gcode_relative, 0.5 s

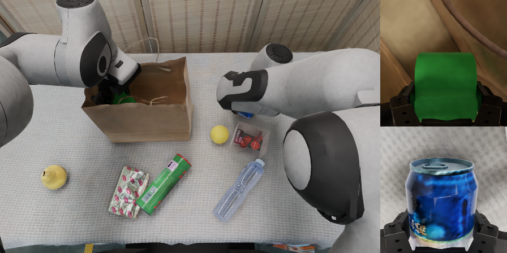R 575 -193 32, 9 11 -99, -80 59 0, 58. L 498 200 194, -11 0 -99, -87 49 10, 57. Camera 134 -19 866, 39 1 -92, 1 -100 -1

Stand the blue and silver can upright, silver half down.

T1 G91 G1 X-40.2 Y-7.9 Z84.0 A3.3 B12.1 C-10.4 S58.0
T2 G91 G1 X-1.4 Y-0.2 Z-73.9 A0.0 B0.0 C0.0 S17.3
